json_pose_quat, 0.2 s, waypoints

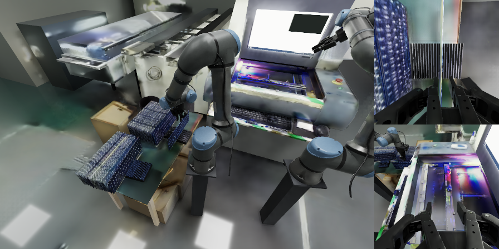R 606 -371 647, 16 72 -68, 97 -24 -3, 50. L 385 460 184, 0 0 -100, -27 -96 0, 21. Camera -579 292 1007, 74 8 -67, 11 -99 0
{"right": {"position": [0.606, -0.371, 0.647], "rotation": [0.256, -0.724, -0.563, -0.306], "gripper": 0.050}, "left": {"position": [0.385, 0.460, 0.184], "rotation": [0.001, 0.990, -0.138, -0.001], "gripper": 0.021}}

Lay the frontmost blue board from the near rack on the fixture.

{"right": {"position": [0.622, -0.426, 0.561], "rotation": [0.276, -0.711, -0.546, -0.347]}, "left": {"position": [0.384, 0.460, 0.184], "rotation": [0.002, 0.990, -0.138, -0.001], "gripper": 0.022}}
